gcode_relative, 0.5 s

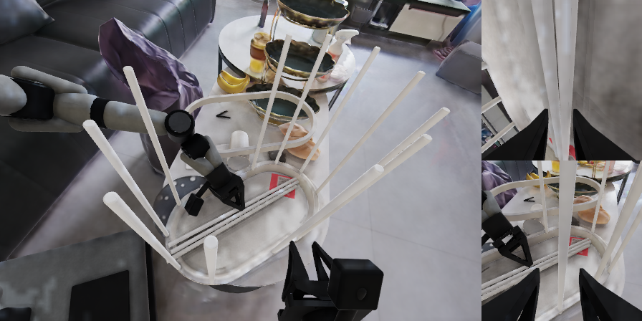R 535 -27 226, 27 90 -34, 96 -29 0, 35. L 495 140 38, 43 -51 -74, -24 73 -64, 22. Camera 382 -58 565, 25 52 -82, 95 -28 11

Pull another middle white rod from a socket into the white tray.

T1 G91 G1 X6.2 Y16.6 Z-2.3 A0.7 B-0.1 C-0.2 S35.6
T2 G91 G1 X13.1 Y10.5 Z37.4 A1.9 B4.2 C-0.9 S21.5
